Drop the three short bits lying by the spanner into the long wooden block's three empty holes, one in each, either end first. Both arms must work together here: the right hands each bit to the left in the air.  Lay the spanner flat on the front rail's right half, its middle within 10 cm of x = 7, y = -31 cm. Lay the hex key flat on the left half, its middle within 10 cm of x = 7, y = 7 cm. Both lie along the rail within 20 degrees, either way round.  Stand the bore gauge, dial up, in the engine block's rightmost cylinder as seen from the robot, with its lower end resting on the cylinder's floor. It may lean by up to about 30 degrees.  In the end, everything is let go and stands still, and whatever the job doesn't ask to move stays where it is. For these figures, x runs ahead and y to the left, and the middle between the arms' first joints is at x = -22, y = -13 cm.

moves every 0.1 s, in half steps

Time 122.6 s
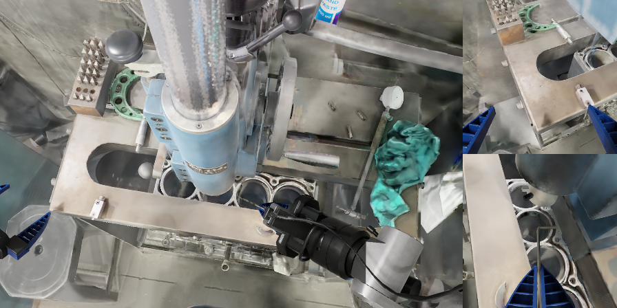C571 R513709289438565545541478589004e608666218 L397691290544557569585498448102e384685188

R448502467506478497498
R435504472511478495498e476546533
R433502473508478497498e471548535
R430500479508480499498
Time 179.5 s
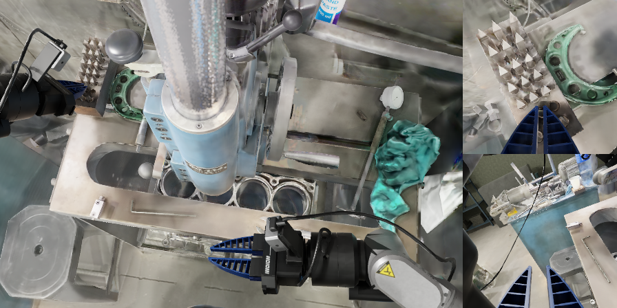C571 R488681263402519505512537592016e607668216 L413702357538578551580500440005e383626259

hold
L500502498498500500514
L500502498500500500508
L500500500500500500505
hold
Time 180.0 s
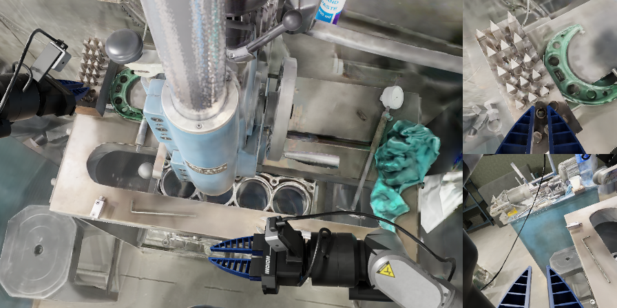C571 R488681263402519505512537592016e607668216 L413702357538578551580500440013e383626260

hold
hold
L500492500
L500484500
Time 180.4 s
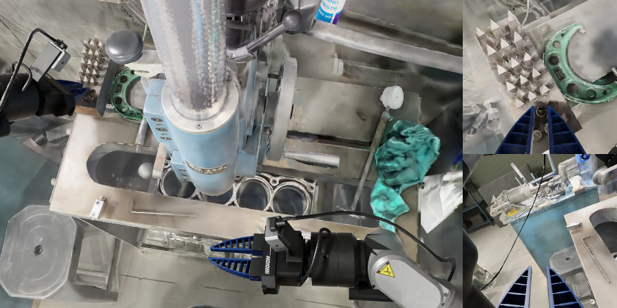C571 R488681263402519505512537592016e607668216 L413701357538578550580500440013e382626259

L493458493
L484438482
L489454489
L498482500
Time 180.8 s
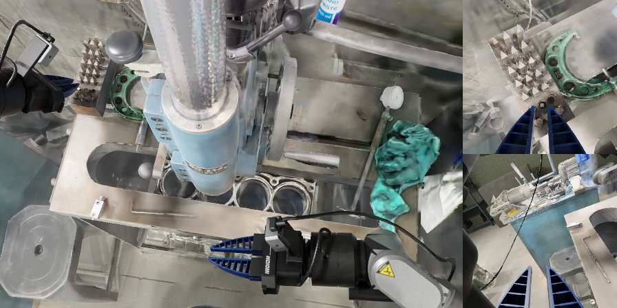C571 R488681263402519505512537592016e607668216 L411693355538578550580500440013e381624255

hold
hold
R509504507500502496500
R516506514499502494500
R534514531497506490500
